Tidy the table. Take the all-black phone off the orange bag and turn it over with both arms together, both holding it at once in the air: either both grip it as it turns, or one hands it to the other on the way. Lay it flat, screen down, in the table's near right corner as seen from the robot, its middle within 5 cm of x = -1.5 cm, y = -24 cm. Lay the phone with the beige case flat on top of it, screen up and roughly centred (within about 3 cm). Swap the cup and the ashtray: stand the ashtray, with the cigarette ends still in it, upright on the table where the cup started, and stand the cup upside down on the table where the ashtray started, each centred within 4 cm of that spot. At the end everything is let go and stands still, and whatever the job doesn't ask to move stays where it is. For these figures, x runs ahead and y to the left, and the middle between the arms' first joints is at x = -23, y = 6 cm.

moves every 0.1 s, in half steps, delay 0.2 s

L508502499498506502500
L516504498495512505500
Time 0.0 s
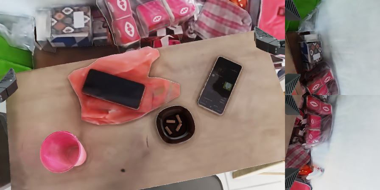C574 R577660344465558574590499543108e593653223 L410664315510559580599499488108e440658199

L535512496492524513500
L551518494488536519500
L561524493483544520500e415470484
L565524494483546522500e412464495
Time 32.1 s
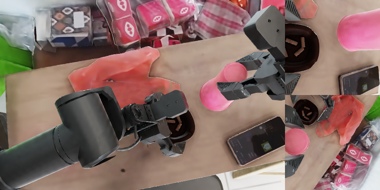C574 R547652302468591528565499576058e635596255 L526698284550585516530500405108e422639237

L504508499500500500477
L502502496498500500477
L502500496498500500481e499494506
L500500498500500500483
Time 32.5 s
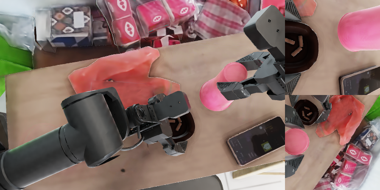C574 R547652302468591528565499576058e635596255 L527701285550585516530500405104e423640237

L500502500500502500483
L498502500500500500483
L500486498
L500470498
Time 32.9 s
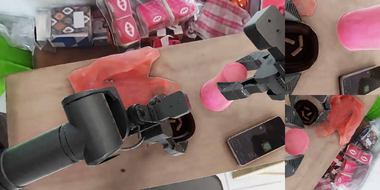C574 R547652302468591528565499576058e635596255 L527701285550585516530500404104e422639238

R493500495 L487450494500504498490
R485502490e497496506 L473438493502506498490
R480504485e495500507 L439450489504508500490
R484502486 L424460479502512498490
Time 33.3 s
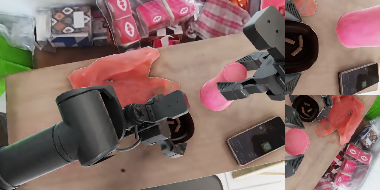C574 R546652302469591528565499576058e635596255 L524695282550586514529499404104e419637237

R469504476 L401480470502514500490
R456508468 L395490465502516498490
R448510461 L390498460500514500490
R448508461 L390498460500514500490
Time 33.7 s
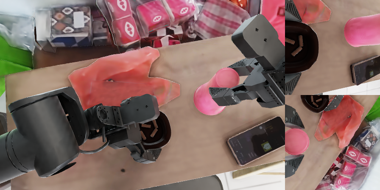C574 R541653299469591529566499575058e633598258 L507689277551585510520499402104e403626231

R449508459 L392496461502516500490
R449508459 L388498462502514500490
R451510460 L396502461500514500490
R448510461 L396512463498512500490
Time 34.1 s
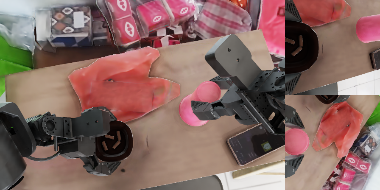C574 R533654293469591529566499575058e628603262 L486689270552585506511500401104e388612216

R461506469 L411522469498510500490
R475504477e488492517 L423530474500508500490
R482502486e494482515 L462532483
R485502490 L487536494
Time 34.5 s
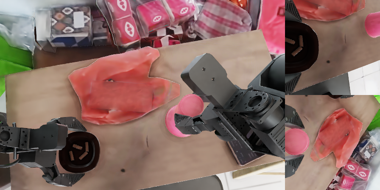C574 R523656285468591528565500576058e621609267 L463692263552585500500501400104e382600203

R489502493 L504520499
R495500495 L504506499
L504498500
L504498500
